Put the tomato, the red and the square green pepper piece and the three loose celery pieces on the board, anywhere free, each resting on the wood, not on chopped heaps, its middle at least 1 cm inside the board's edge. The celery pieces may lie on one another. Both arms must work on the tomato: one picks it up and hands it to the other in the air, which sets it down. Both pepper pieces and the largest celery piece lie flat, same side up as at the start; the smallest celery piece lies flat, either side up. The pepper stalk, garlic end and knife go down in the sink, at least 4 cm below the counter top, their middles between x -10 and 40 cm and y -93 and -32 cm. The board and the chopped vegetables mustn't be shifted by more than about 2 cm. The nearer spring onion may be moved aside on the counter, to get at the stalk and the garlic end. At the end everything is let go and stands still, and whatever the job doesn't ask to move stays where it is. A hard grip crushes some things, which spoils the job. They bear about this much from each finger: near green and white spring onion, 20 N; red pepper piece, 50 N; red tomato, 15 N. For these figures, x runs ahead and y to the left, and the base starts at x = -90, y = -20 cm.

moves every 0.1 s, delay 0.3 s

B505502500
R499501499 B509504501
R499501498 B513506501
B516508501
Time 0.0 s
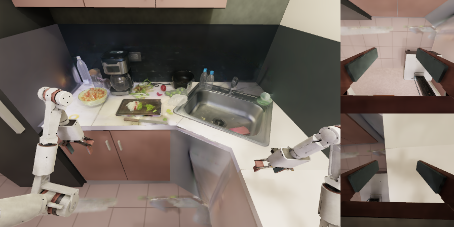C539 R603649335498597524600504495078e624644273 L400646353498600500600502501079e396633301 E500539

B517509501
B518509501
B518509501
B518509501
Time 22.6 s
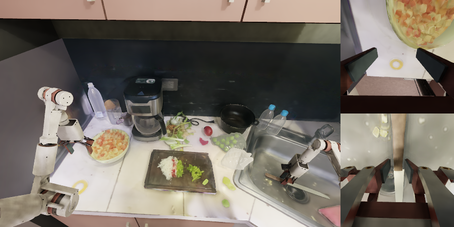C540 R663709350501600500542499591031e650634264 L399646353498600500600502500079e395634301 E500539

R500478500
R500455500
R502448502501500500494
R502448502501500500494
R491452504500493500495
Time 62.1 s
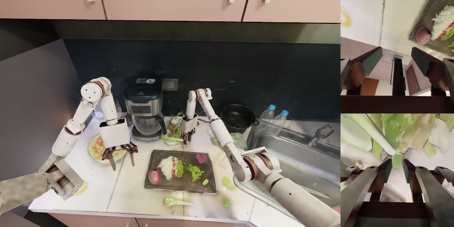C540 R527672391501600502578498562025e561610312 L456632327507597475596500526063e401618317 E500539

R500500500500500500495
R500500500500500500495
R500500500500500500495
R500500500500500500505
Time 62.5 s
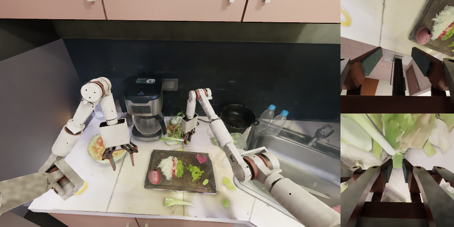C540 R527671391501600502578498562022e561610312 L456632327507597475596500526063e401618317 E500539

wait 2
R500478500
R500456500
R499471502
R499493501
hold
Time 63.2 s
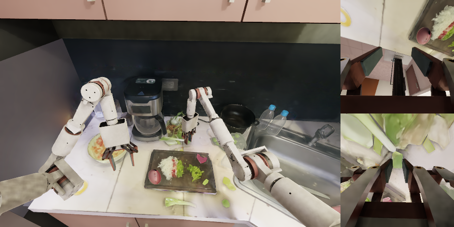C540 R528667390502600501578498562022e561609313 L456632327507597475596500526063e401618317 E500539

hold
hold
hold
R501500498e502503499
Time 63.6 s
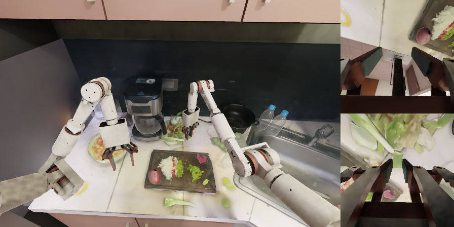C540 R528661392502600502578497562022e562607314 L456632327507597475596500526063e401618317 E500539

R502502491e506512495
R503504480501501501500e512524489
R502507469e516533484
R501510459500498501500e519535480
R500512451499495501500e519535478
R499513449499495500500e518531478
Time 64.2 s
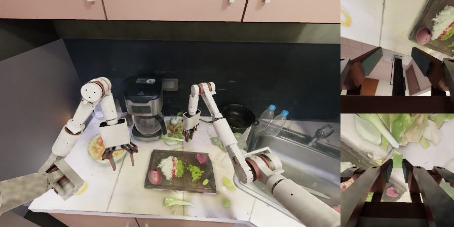C540 R528662385500600503579498562022e565614311 L456632327507597475596500526063e401618317 E500539

R499511456499495499500e514524482
R500507472499496499500e509514489
R500503489e503505496
R500501498
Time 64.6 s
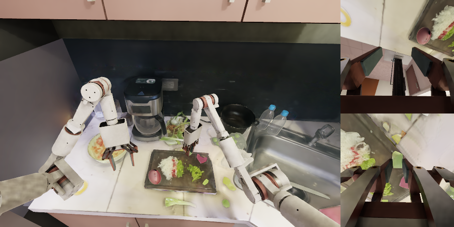C540 R527666365499600501575500567022e572627303 L456632327507597475596500526063e401618317 E500539

hold
hold
hold
R500500500500500500514
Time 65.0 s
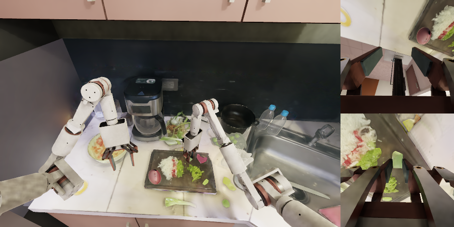C540 R526668359499600501573500568022e573630300 L456632327507597475596500526063e401618317 E500539

R500500500500500500507
hold
hold
hold
hold
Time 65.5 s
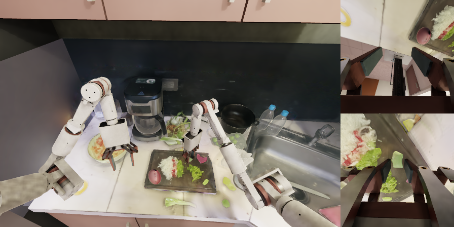C540 R526668359499600501573500568030e573630300 L456632327507597475596500526063e401618317 E500539

R500488500
R500476500
R496472508500508500500
R493472515500516500500
R495484510501509500500
R498496503
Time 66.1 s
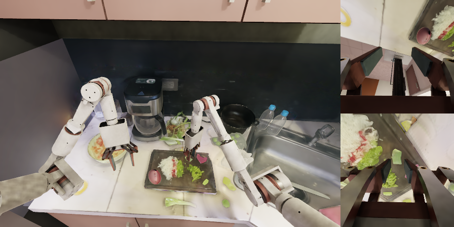C540 R527662359500600500575500566030e573628302 L456632327507597475596500526063e401618317 E500539

hold
hold
hold
R499500501500502500500e499499501
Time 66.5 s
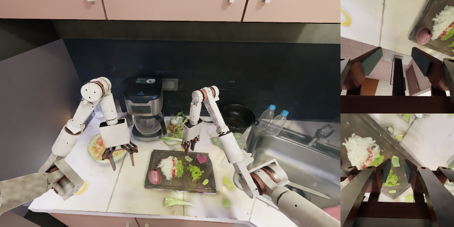C540 R525655363500600501582499557030e569623306 L456632327507597475596500526063e401618317 E500539

R498501506500508500500e497497502
R496502511500514500500e495494503
R494504514500520501500e492492504
R492504517500525501500e491490505
R492505518499527500500e489488506
R492505518499527499500e489487506
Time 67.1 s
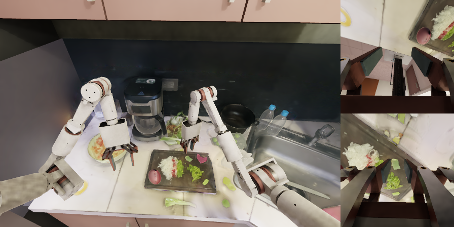C540 R524657366500600501590500543030e568622306 L456632327507597475596500526063e401618317 E500539

R491506516500527500500e490488505
R493506514500524500500e491490504
R494506511500520499500e492491504
R495504508500516499500e494492503
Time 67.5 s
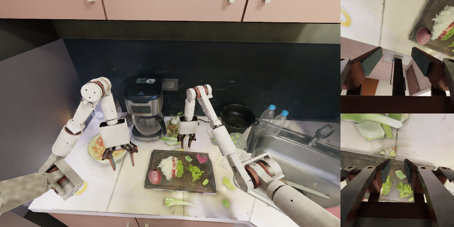C540 R521660374500600500600500503030e564617309 L456632327507597475596500526063e401618317 E500539

R497502504500509500500e496495502
R498500502e498498500
hold
hold
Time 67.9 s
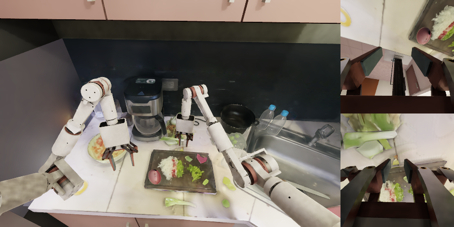C540 R519662378501600500597499475030e561614310 L456632327507597475596500526063e401618317 E500539

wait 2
R500509500e500502498
R499523500e500508494
R499525499500501500500e500508494
R500513498e500504497
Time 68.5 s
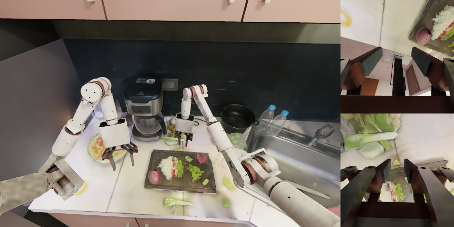C540 R519662379501600500597499474030e561614310 L456632327507597475596500526063e401618317 E500539

R501503500
hold
hold
hold
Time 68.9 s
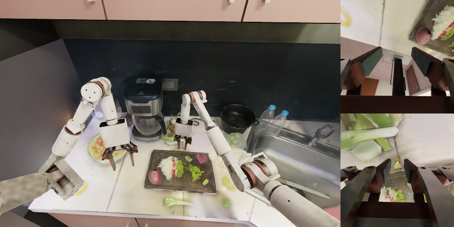C540 R518669379500600500596500473030e561616308 L456632327507597475596500526063e401618317 E500539

R500503500e500501500
R501510499e501503498
R502511499e501504497
R502505499e500501499
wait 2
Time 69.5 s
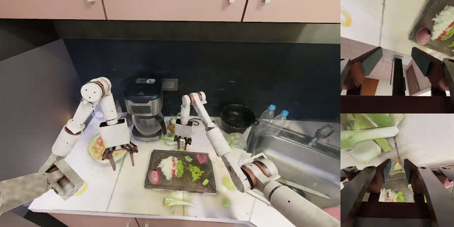C540 R518671379500600501596500473030e561617308 L456632327507597475596500526063e401618317 E500539

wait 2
R500501500
R500502500
R500503500
R500500500
R500500500
R500500500
R500499500
hold
R500500500500500500495
R500500500500500500495
R500500500500500500491
R500500500500500500491
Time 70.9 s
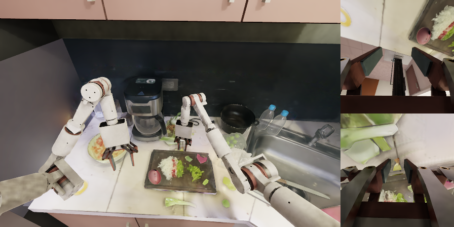C540 R518672379500600501596500473029e561617307 L456632327507597475596500526063e401618317 E500539

R500500500500500500491
R500500500500500500491
R500500500500500500492
R500500499500500500493
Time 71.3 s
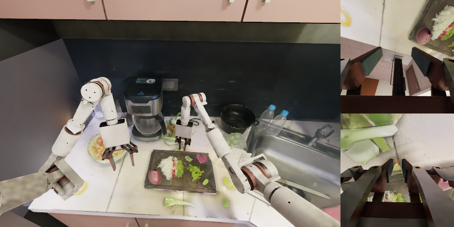C540 R519672379500600501596500473019e561617307 L456632327507597475596500526063e401618317 E500539

R500500499500500500495
R500500500500500500495
R500488500500500500505
R500476500
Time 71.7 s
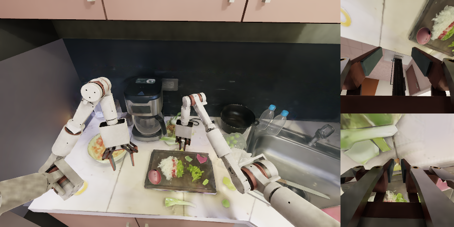C540 R519671379501600501596500473016e561617307 L456632327507597475596500526063e401618317 E500539

R510467498500508500500
R520462494500515500500
R528466493501517500500
R533470491501517501500
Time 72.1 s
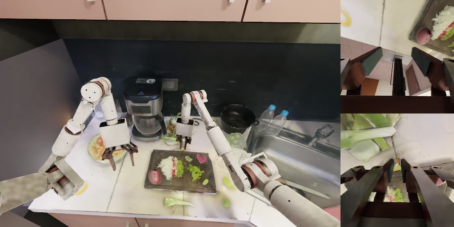C540 R520666377501600500596499471016e561616308 L456632327507597475596500526063e401618317 E500539

R536472490501517501500e522506504
R537475490501517500500e522505504
R538475490500517500500
R537475489500518500500
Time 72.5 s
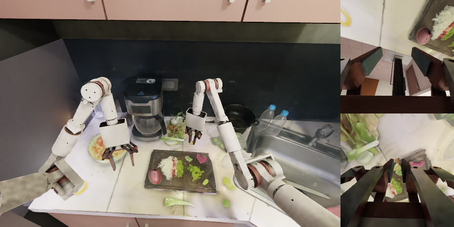C540 R532650374500600500585500447016e566617309 L456632327507597475596500526063e401618317 E500539

R538475490501518500500
R537475490501517501500
R521486495500509500500
R505497500
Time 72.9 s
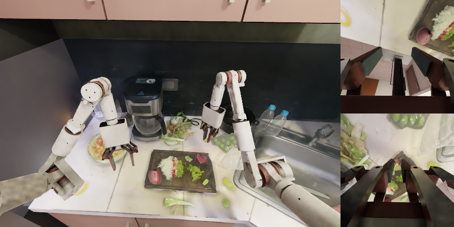C540 R548639368500600500567500426016e574618311 L456632327507597475596500526063e401618317 E500539

hold
hold
hold
R517507499500501502500e510508496
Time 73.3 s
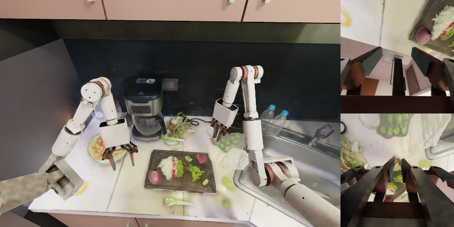C540 R557635366500600500558500418016e579619311 L456632327507597475596500526063e401618317 E500539

R563527493498504505500e538526484
R617546480497508506500e568542467
R655550460499512503500e588546450
R596528470499508500500e554526466
R594519461500507497500e551518463
R619515445502507494500e565519449
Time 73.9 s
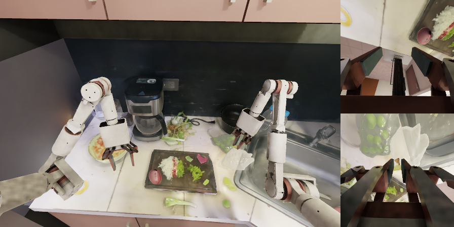C540 R591648359494600499553502415016e596629302 L456632327507597475596500526063e401618317 E500539

R592507453501507494500e550511459
R536502480500503497500e520503483
R507501496
hold
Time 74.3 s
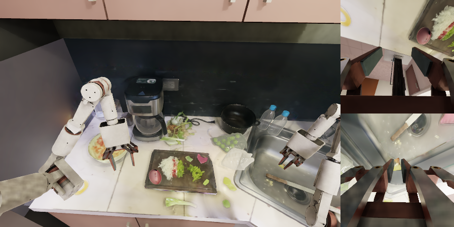C540 R636656339499600500543501410016e621638284 L457632327507597475596499526063e402618317 E500539

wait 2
R501503502e502501498
R504511508501498497500e509502492
R507521515502496494500e518502484
R507533517502495494500e525502477
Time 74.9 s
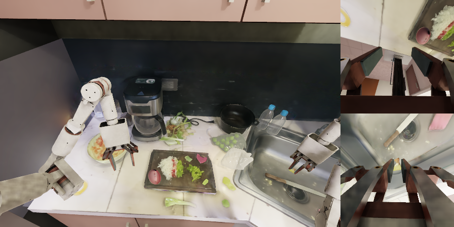C540 R641656337500600500542500409016e626639280 L457632327507597475596499527063e401618317 E500539

R505545515501495495500e530501472
R501555509500497498500e533498468
R498561499e534496466
R497564488498501502500e533493466
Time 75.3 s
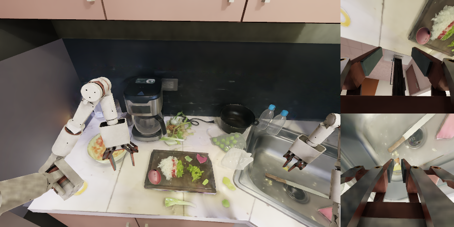C540 R643667345507600505547501412016e633639273 L457632327507597475596499527063e401618317 E500539

R498563480496503504500e531491468
R501555475496505504500e526491473
R503541477497505503500e519492479
R503524484497503502500e511495488
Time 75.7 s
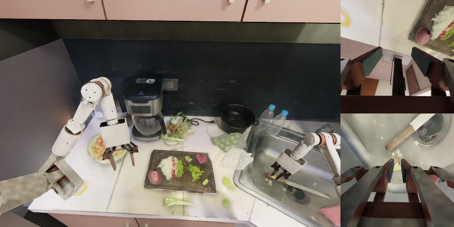C540 R641693345505600505548502412016e646638259 L457632327507597475596499527063e401618317 E500539

R502509493e504498496
R501502498
hold
hold
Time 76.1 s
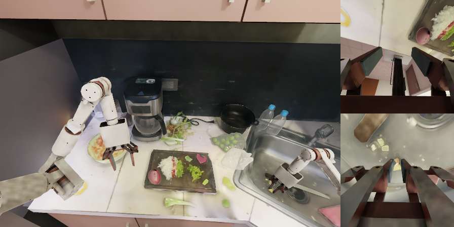C540 R641708337500600500543500410016e653635251 L457632327507597475596499527063e401618317 E500539

hold
R500500501500500500514
R500500500500500500510
R500500500500500500506
hold
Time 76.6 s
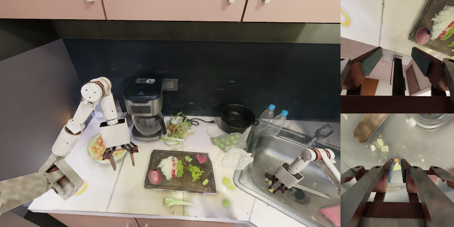C540 R641708337500600500543500410018e654635251 L457632327507597475596499527063e401618317 E500539

hold
hold
R500476500
R500453500
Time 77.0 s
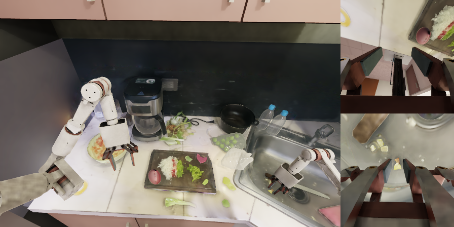C540 R641708337500600500543500410026e654634251 L457632327507597475596499527063e401618317 E500539

R501447502501500500524
R501447502501500500524
R501446503501500500515
R501446503
R493452496501493500500
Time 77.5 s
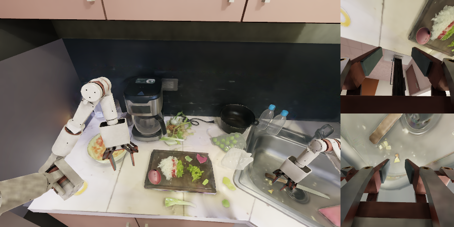C540 R641690336500600499543500410040e657631254 L457632327507597475596499527063e401618317 E500539

R484458489501485500500
R478465482501483499500
R474470479501483499500
R485484489500490500500
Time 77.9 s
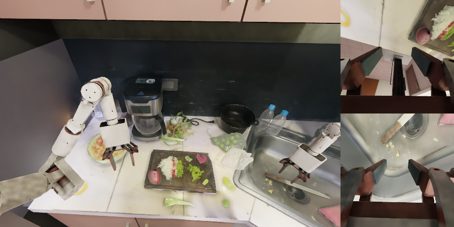C540 R638668334499600500549500413048e660626260 L457632327507597475596499527063e401618317 E500539

R497497499
hold
hold
hold
